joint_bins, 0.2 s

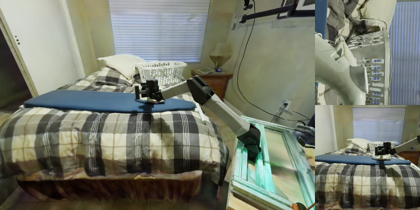R joints -5 149 120 24 34 -86, 664 -191 253, 77 -63 -9, 6 -7 100, 54. Camera 129 558 572, 48 -75 -46, -84 -54 1

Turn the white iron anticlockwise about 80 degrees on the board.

127 132 136 125 127 128 188
